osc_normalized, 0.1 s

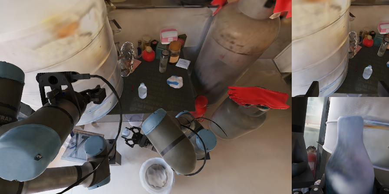R 115 170 548, 43 90 5, 89 -43 16, 62. L 85 225 1171, 78 3 -62, 3 -100 -1, 88. Camera -193 40 1600, 48 -2 -87, -4 -100 0

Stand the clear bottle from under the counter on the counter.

[0.006, -0.041, 0.144, 0.014, -0.013, -0.010, 0.49, 0.000, 0.000, 0.000, 0.000, 0.000, 0.000, -1.00]
